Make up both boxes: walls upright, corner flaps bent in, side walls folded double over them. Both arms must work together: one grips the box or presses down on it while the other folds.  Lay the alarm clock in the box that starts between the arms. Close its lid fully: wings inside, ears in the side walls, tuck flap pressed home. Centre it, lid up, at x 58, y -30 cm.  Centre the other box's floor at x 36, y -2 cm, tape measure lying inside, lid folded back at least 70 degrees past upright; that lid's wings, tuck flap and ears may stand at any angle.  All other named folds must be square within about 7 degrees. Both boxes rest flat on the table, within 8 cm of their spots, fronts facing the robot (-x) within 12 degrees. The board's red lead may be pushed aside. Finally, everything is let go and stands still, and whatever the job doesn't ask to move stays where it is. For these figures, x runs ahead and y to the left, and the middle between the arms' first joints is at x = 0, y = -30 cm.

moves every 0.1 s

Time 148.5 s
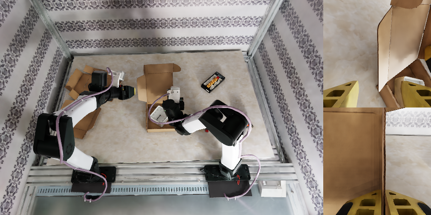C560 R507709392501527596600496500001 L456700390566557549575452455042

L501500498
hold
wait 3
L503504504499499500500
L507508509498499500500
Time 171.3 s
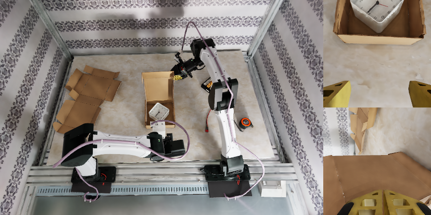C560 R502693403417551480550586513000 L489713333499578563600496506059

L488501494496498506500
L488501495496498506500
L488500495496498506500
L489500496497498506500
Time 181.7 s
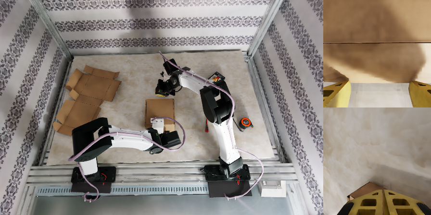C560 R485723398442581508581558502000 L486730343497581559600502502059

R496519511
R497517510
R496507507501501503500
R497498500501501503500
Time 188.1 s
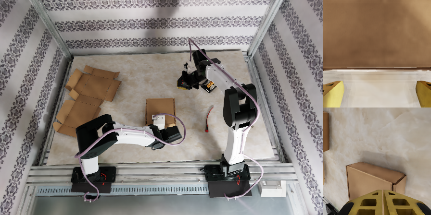C560 R514705397440579513579561502000 L487732349497580560600503502077

R525503472494497498500 L507501510500500499506
R524502466494497498500 L509501513500500499511
R522502460494497499500 L509502515500500499510
R517504463494497499500 L510502514500500499505
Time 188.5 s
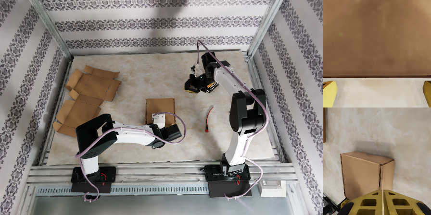C560 R522703389440579513580560502000 L487731351497580560600502502089

R515503460494498499500 L509504517
R513504457495498500500 L509505521
R511506459494498500500 L508506521
R512504459495499500500 L508506528
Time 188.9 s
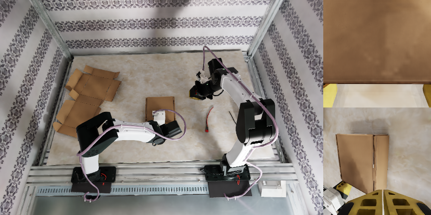C560 R527701379440579512580560502000 L487731354495580560600504503089

R512504457495499500500 L509506533
R511507458494499499500 L511506532
R512505458494498499500 L512506535500501497500
R513505455494498500500 L514506536500502497500
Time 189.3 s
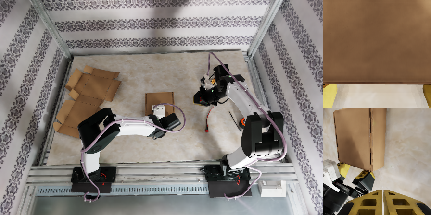C560 R531700369440579514580560504000 L486731362493580560600506504089

R511507458493498500500 L514506533500502497500
R506507468492498500500 L514506538500502496500
R501508480492498500500 L514505542500502496500
R500510485492499500500 L515505548500502496500
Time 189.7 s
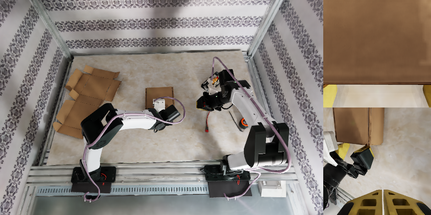C560 R533699363440579514580560505000 L487732371493580559600506504089

R500511487492499500500 L514505550500502496500
R500510487492499500500 L514505549500503496500
R500510487492499500500 L514506549500503496500
R500509489493500500500 L513506549500503496500
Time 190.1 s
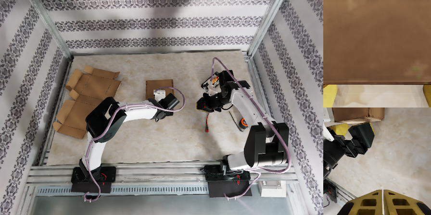C560 R533700362440579511580560503000 L488731384493581559600506504089

R500507492494500500500 L512507550500503496500
R500505496496500500500 L511507549500503496500
R500503499 L510508548500503497500
R500503500 L509509547500504497500
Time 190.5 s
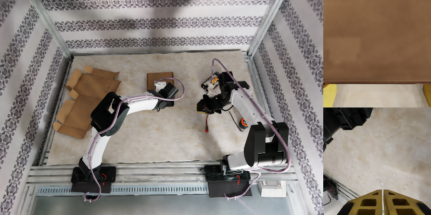C560 R533701360440579508580560501000 L489731397494580560600504504089

R500502501 L508509547499504498500
L506511546498503498500
L505512544498503499500
L504513532498503499500
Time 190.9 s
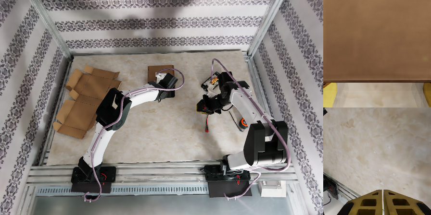C560 R533701360440580508580560501000 L491730410496579561600503504089

L503514526497503499500
L503514523497503499500
L503514526498502499500
L501514525498502499500
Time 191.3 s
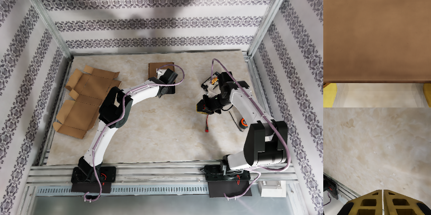C560 R533701360440580507580560501000 L491730416496580560600504503089

L501515522498502499500
L501515517498502498500
L501515515498502498500
L502515516498502498500
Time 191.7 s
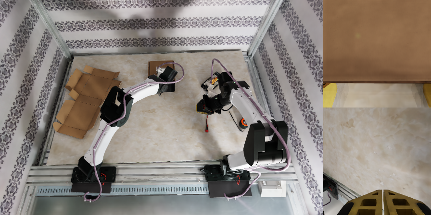C560 R533701360440580507580560501000 L491730418496580560600504502089

L502515518498501498500
L501515520
L500515518
L500515514
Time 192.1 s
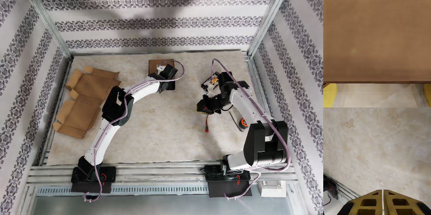C560 R533701360440580507580560501000 L492730421496580560600504502089

L500515511
L501515510
L501515510
L500514508
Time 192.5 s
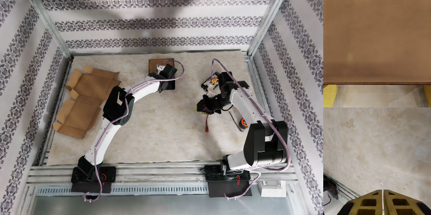C560 R533701360440580507580560501000 L491732423496581559600504502089

L500508505
L502503504
L503502503
L502502502
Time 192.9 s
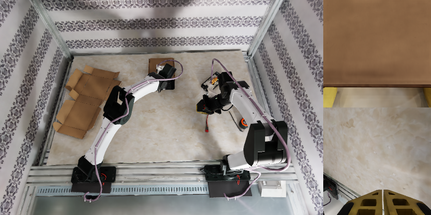C560 R533701360440580507580560501000 L491733424497581558600503501089

L502502501
L501502500
L501502500
L500502499
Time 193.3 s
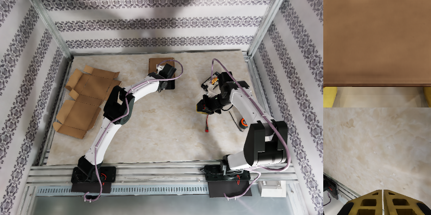C560 R533701360440580508580560501000 L492733424498581559600502501089

L500502499
L499502499
L500502499
L499502499
L499502499
L499502499
R486502496499507497514 L498494489
R472503492497514494509 L497487479
R462504488495520492511 L495480468
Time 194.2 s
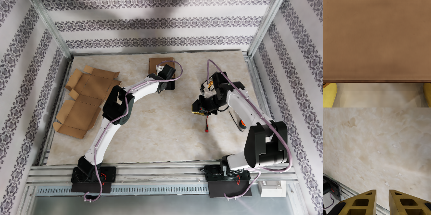C560 R527701358442581507581559496011 L491733423499580560600501501089

R462505488495526490500 L493471462
R472506495496529490511 L487464462497500504494
R479507500498528490508 L480458465496500507494
R485507503499527491500 L471451470495500509500
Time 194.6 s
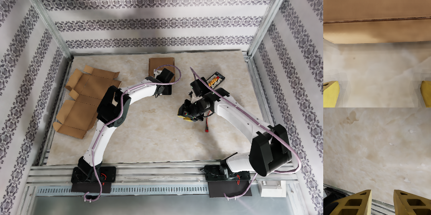C560 R514702352450586509583551478021 L486732413495584555600506500084

R491505505501523493500 L474452478497499507500
R490504504501521493508 L470453476497500509493
R486504504501521493508 L464457473496500511493
R480504502501521492500 L456459469494499513500
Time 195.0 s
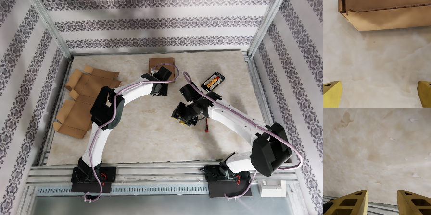C560 R508704349457590512582544464028 L480725407490586550599512498078

R485502507502518494500 L462461476496499511500
R485500509503519494508 L459463476496499512492
R484499508503520494508 L456466473495499513492
R478500505503521493500 L451468468494500515500
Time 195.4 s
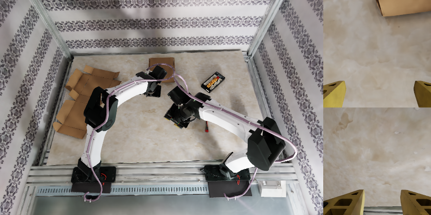C560 R501704348463592515579539453035 L471721401483588544598520497070

R485501504503517494500 L459469473496499513500
R497502507503514494500 L459470473496500513492
R505501508504511495500 L456473472495500514492
R507501508504508495500 L450475467493500516500
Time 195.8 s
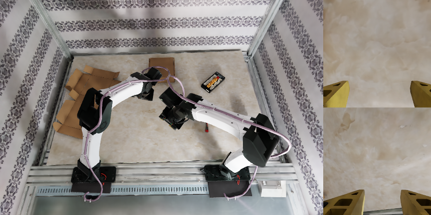C560 R497704348466593517575537445035 L461720394474589538595530494062

R507501506504506496500 L456474472495500513500
R506501505504504496500 L457473472495500513492
R506501505504504496500 L455474470495500514492
R505501504504503496500 L451475466494500516500
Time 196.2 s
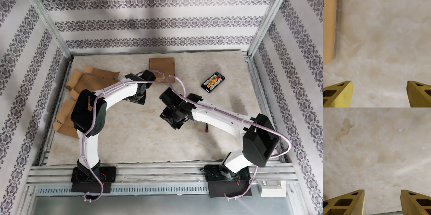C560 R498704349469593520574537443035 L451719388466588532592538492055

R504501503503502497500 L457475471495500514500
R503501501 L457475471495501514492
L455475470495501515492
L449476465493501517500
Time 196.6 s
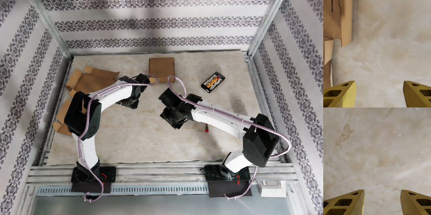C560 R498704350471593522574537443035 L440718381457587526588547489047

L457475471494501515500
L457476472494501515492
L455478471493502516492
L452480469492501516500
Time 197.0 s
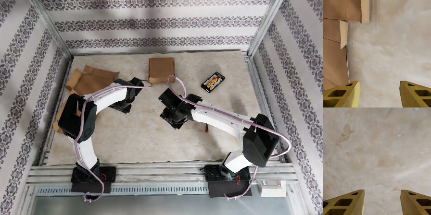C560 R498704350471593522574537443035 L430718374448583520582555485040

L459479473494501515500
L465481479496502512500
L469483483497502510500
L471485485498502509500
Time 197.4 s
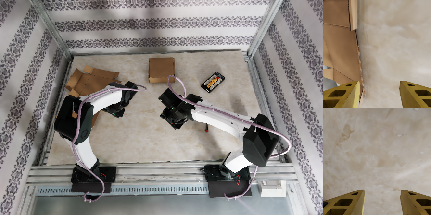C560 R498704350471593522574537443035 L421719369442580515578560480040

L475485490500501507500
L480485493502502506500
L483484495503501505500
L484483496504501505500
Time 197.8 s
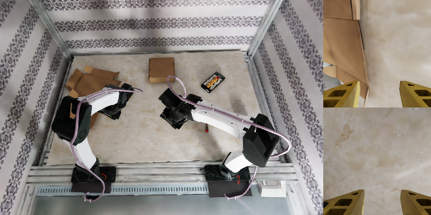C560 R498704350471593522574536443035 L417721367440579513576561478040

L484483496504501505500
L484484496503501505500
L486483496503501505500
L489482497503501504500
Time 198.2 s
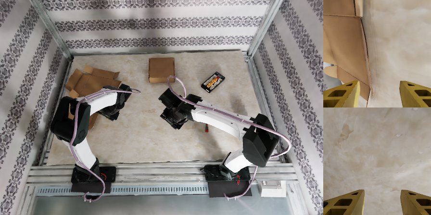C560 R499705350471593522574536443035 L414722367439578512575562478040

L491482497504501504500
L492481497504501504500
L492481497504501504500
L492481497503501504500
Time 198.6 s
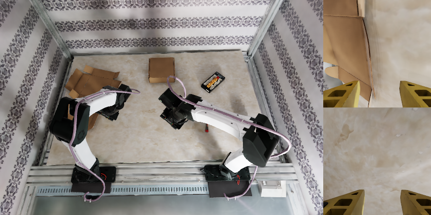C560 R499705350471593522574536443035 L414720367439578514575563478040

L493483497503500503500
L494489495500500503500
L495495494498500503500
L496499494497500502500
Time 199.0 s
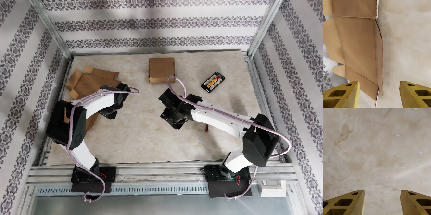C560 R499705350471593522574536443035 L412717367437576517573565480040

L498500495
L499501497
hold
hold
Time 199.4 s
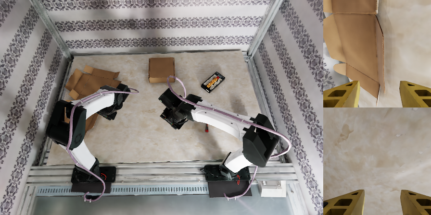C560 R499705350471593522574536443035 L412717366436576516573565479040

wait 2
L495506501
L489512502
L486517504
L489519510504500498500
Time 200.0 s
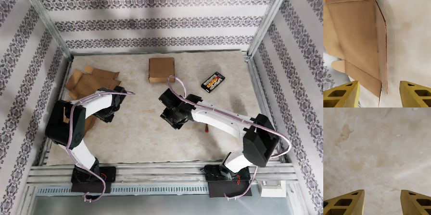C560 R499705350471593522574536443035 L407720363435575511572565477040

L493520515505501498500
L494522517506502498500
L498518516505502498500
L501514514504502499500
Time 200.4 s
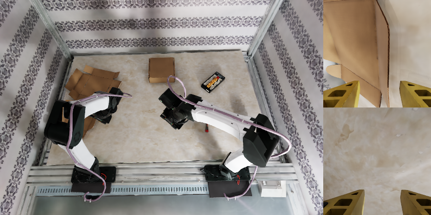C560 R499705350471593522574536443035 L404724364436576513573565478040

L499509515504501499500
L495508514503501499500
L491508513
L490508512
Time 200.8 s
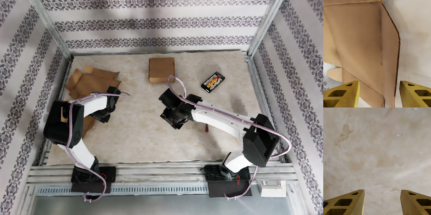C560 R499705350471593522574536443035 L401725366436576513573565478040

L491507512
L491506513503502500500
L500505512504502500500
L507504511504501500500
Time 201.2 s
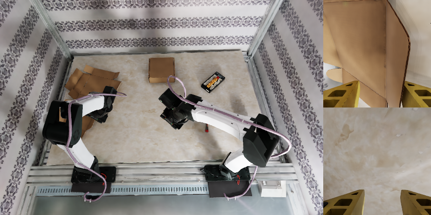C560 R499705350471593522574536443035 L398726366436576512573565477040

L510503510504501499500
L508503510504501499500
L507503509504500499500
L506505510504500499484
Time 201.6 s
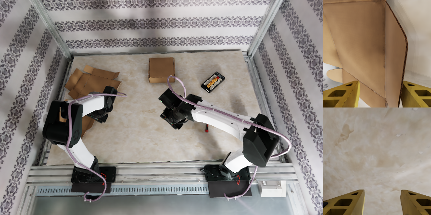C560 R499705350471593522574536443035 L399726366436576513573565477036

L506507510504500499484
L505509510504500499480
L504511510504500499488
L504513510504500499482
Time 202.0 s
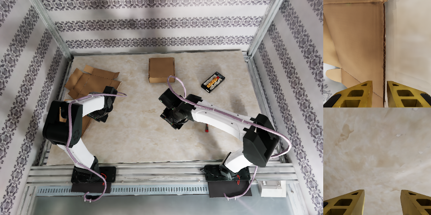C560 R499705350471593522574536443035 L399726367436576513573565478007

L503514509503500500488
L504513510503501500500
L504511509503501499500
L505510508
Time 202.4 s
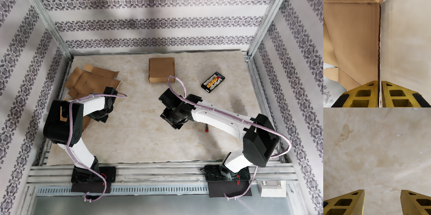C560 R499705350471593522574536443035 L399727367436576514572565478001

L505510508
L505510508
L505510508
L505509506
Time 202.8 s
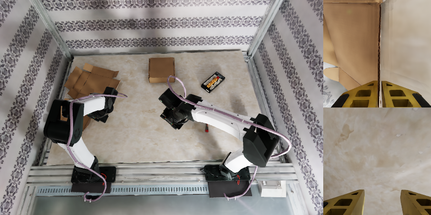C560 R499705350471593522574536443035 L398727367435575514571567477001

L505508506
L505507505502499497499
L505507504502499496499
L506506504502499496499
